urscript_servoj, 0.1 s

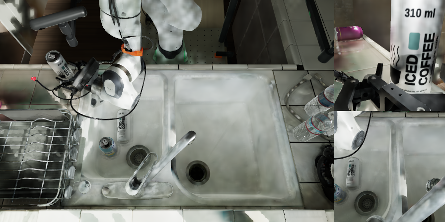R joints -28 11 -2 -149 -97 95 -19, 225 -435 58, -37 -93 -3, -93 37 0, 83. Camera 736 23 839, -41 -2 -91, -5 100 0
servoj([-0.4937, 0.1945, -0.0370, -2.6041, -1.6877, 1.6505, -0.3314])
rq_move(15)

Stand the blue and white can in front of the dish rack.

servoj([-0.4939, 0.1858, -0.0377, -2.6147, -1.6970, 1.6532, -0.3293])
rq_move(0)
